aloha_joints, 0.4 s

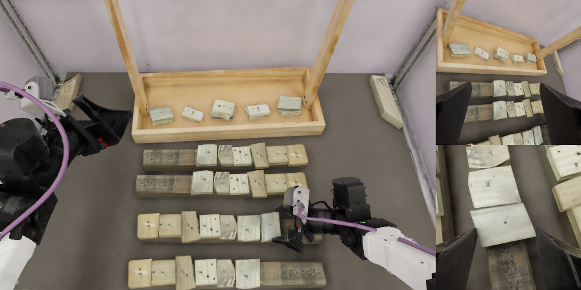R joints 10 77 24 0 -56 -48, 229 -134 66, 18 88 -44, 98 -20 0, 72. L joints -4 59 57 -9 14 -33, 355 225 336, 93 -30 -20, -13 -81 57, 88. Camera -20 6 875, 51 1 -86, 1 -100 -1
[-0.065, 1.022, 1.002, -0.165, 0.238, -0.577, 1.00, 0.174, 1.335, 0.424, 0.007, -0.977, -0.840, 0.83]

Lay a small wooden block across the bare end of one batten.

[-0.065, 1.022, 1.002, -0.165, 0.238, -0.577, 1.00, 0.178, 1.337, 0.418, 0.019, -0.966, -0.832, 0.36]
